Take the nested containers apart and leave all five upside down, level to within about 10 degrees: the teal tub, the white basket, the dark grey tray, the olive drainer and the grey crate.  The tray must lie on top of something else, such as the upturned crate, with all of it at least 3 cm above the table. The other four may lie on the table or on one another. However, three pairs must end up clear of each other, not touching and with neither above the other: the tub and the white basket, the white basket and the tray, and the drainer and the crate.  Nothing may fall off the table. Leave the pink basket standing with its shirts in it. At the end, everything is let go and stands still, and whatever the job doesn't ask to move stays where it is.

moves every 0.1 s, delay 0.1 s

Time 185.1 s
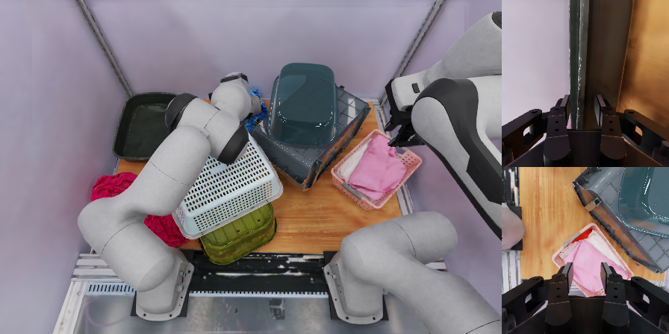C560 R586641352494598516494483598034e603607226 L421724435402514484514599503030e470636356

L498497499
L498497499
L498497499
L498497499
L499498499
hold
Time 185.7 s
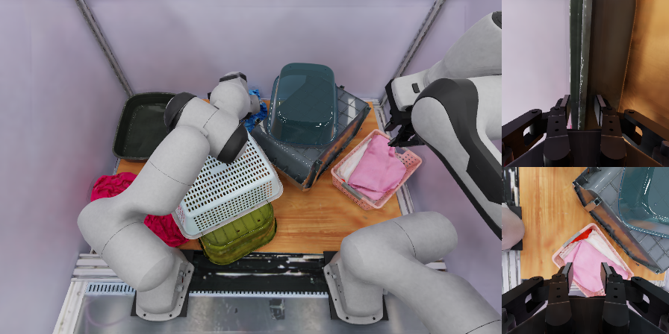C560 R586641352494598516494483598034e603607226 L421723435402515484515599503030e470635356

hold
hold
hold
hold
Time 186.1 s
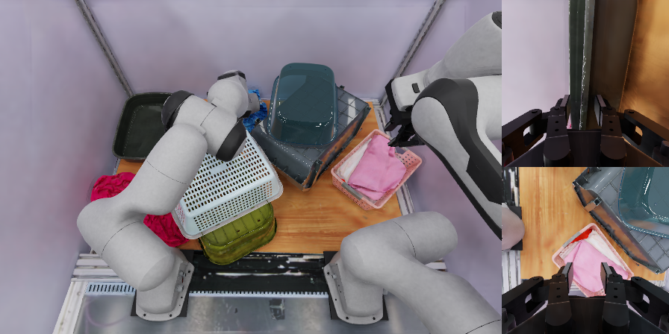C560 R586641352494598516494483598034e603607226 L421723434403516484516599503030e469634356

hold
hold
hold
L500500501500501501470
L500500501500501501470
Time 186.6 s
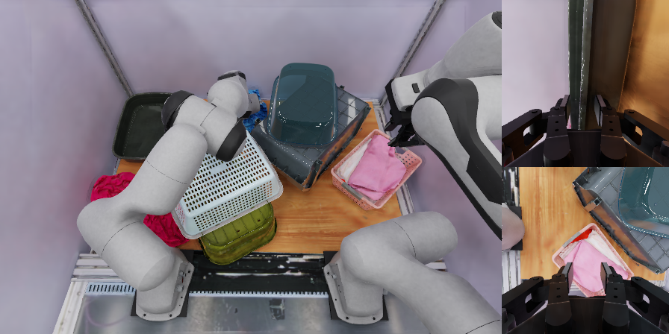C560 R586641352494598516494483598034e603607226 L421723434403516484516599503030e469634356

L500500500500501501470
L500500500500500501485
L500500500500500500491
L501500501500500500491
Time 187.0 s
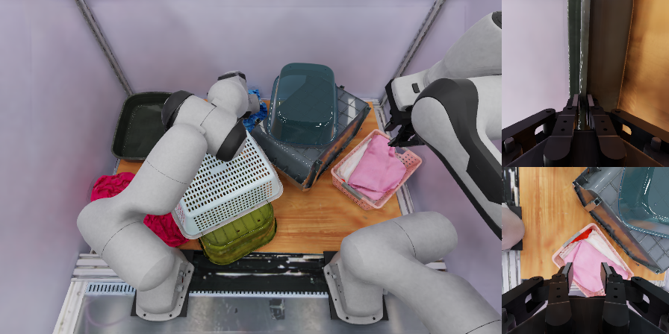C560 R586641352494598516494483598034e603607226 L421723434403516484516599503008e469634356

L501500501500500500491
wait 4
L501492501499500504491
L502483501499501508491
L503472501498501511491
L504464500498501514491
L506456500497501513492
L507450500497500513492
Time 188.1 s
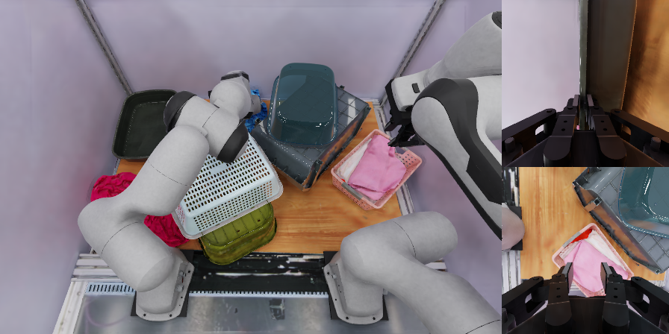C560 R586641352494598516494483598034e603607226 L421716434401507485507600503007e471633355

L508442501496500512493
L509436500496499510493
L507449500496499507493
L504463498497499504493
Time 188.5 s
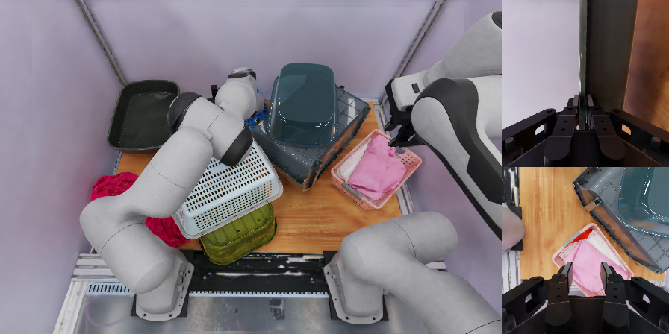C560 R586641352494598516494483598034e603607226 L424703435401497487497600502007e473632353

L500477497497499502493
L497485496496498502493
L496488495496498503493
L496489495496498503493
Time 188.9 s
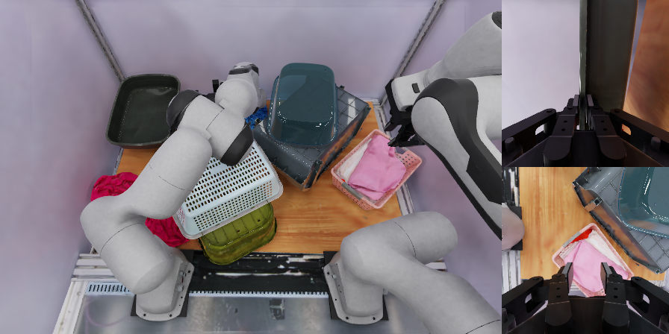C560 R586641352494598516494483598034e603607226 L425700435401497486497600502007e474630352

L497490496497499502493
L499493498
L500495499
L501496499
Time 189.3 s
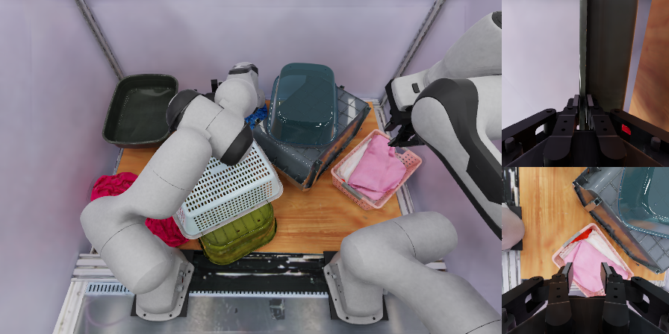C560 R586641352494598516494483598034e603607226 L424698435401495485495600499007e473629352

L501498499
hold
hold
hold
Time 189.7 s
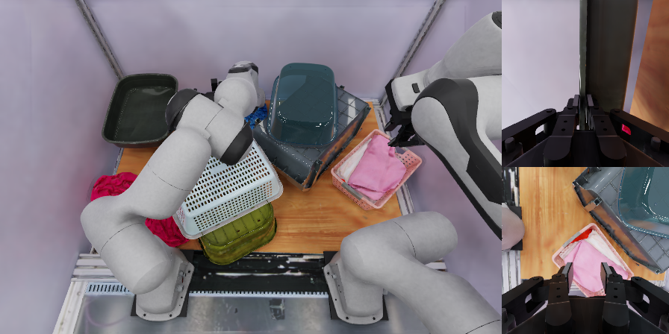C560 R586641352494598516494483598034e603607226 L424697434401495485495600499007e473629351

hold
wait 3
L504478500501499492493
L509455499501499484493
L513433497500498476493
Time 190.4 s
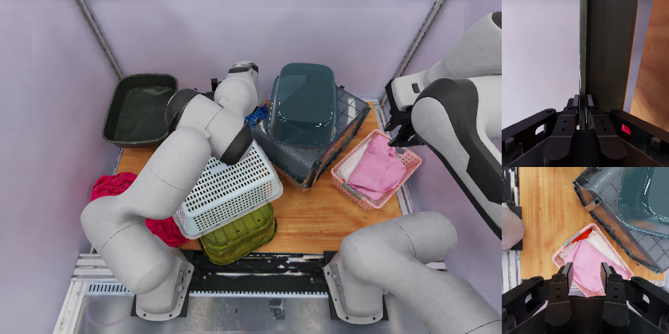C560 R586641352494598516494483598034e603607226 L425695435401497485497600499007e472624349

L515420494500498470493
L514418490501497466493
L514424487501497464493
L515432486500497465493
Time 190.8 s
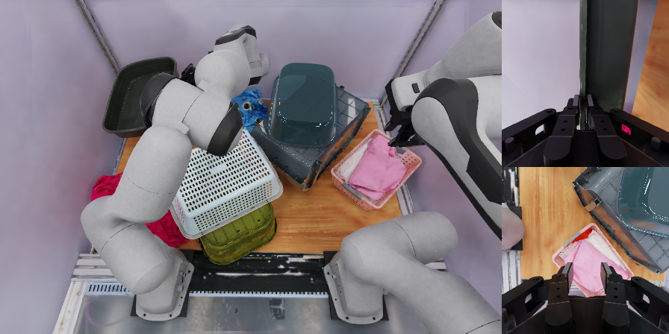C560 R586641352494598516494483598034e603607226 L429667435404522483522598500007e465606342

L517438488500498465493
L518445490499498466493
L519447492498497467493
L519450494498497467493
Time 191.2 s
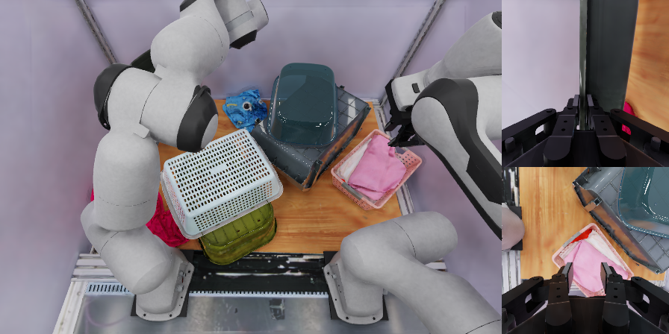C560 R586641352494598516494483598034e603607226 L432649432413547483548588500007e456592333

L520451496498497467493
L520455497497498467493
L521458497497499468493
L521462497497499468493
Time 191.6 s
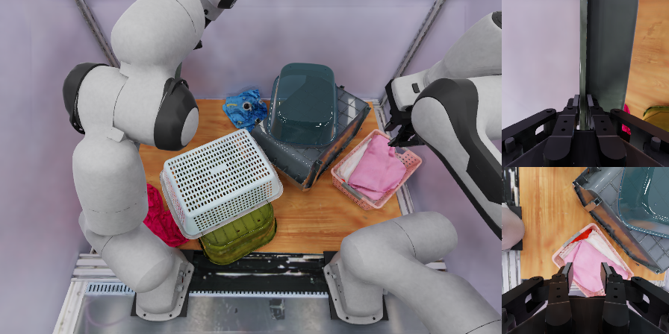C560 R586641352494598516494483598034e603607226 L435632429434572480574568499007e448586329

L521464497497500468493
L521464497496500467493
L521463498497500467493
L521462499497501467493
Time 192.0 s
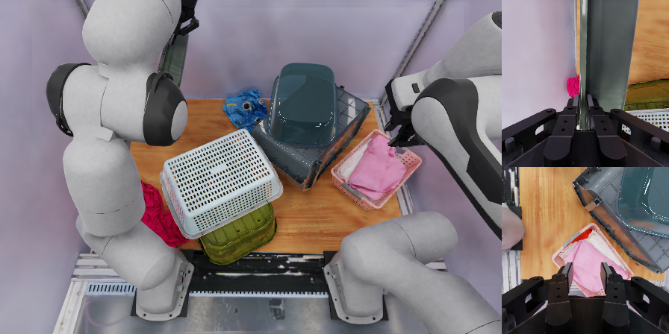C560 R586641352494598516494483598034e603607226 L438621425457587476590544498007e443585329

L521461500498501468493
L522464501498501468493
L523468504498501469493
L525475507498501469493
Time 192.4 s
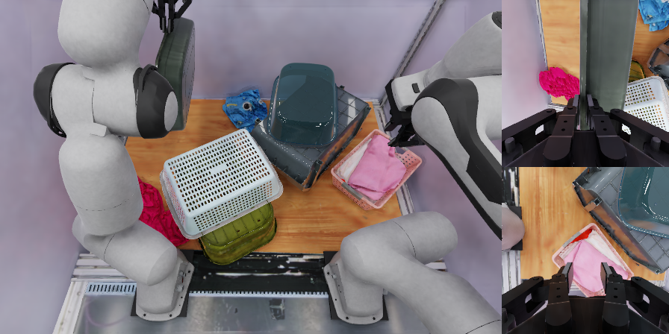C560 R586641352494598516494483598034e603607226 L442609421486595473599514499007e438585332

L525482509498501470493
L526489510499501470493
L527494509499501470493
L529498507499500470493
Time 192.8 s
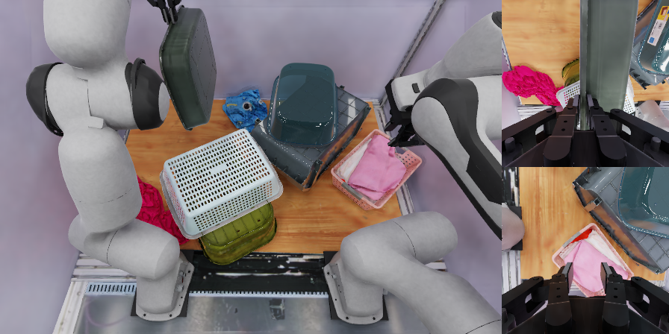C560 R586641352494598516494483598034e603607226 L447605420513595471599486500007e433587335

L531501504499499469493
L532504502499498468493
L533504498500497466493
L534503495500496465493
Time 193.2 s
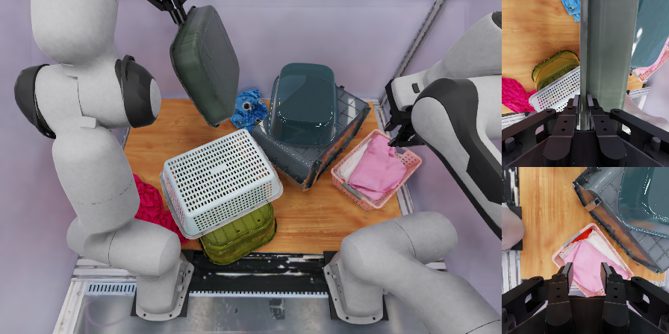C560 R586641352494598516494483598034e603607226 L454607422537587469592461501007e430585333

L534503493500496465493
L538507494500496465493
L541511497500496465493
L543517501501496467493
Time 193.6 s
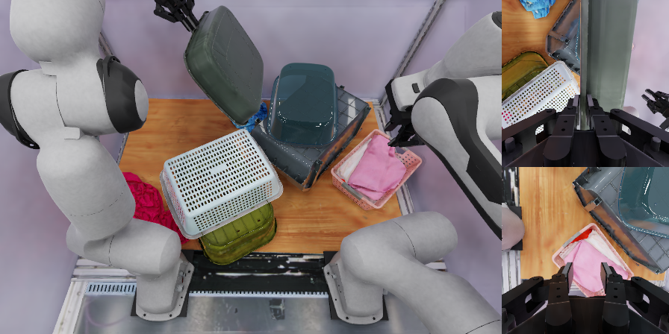C560 R586641352494598516494483598034e603607226 L461611420558575468580440504007e427582327

L543521505501496469493
L539519507501496473493
L537519510502496475493
L536519513503495477493
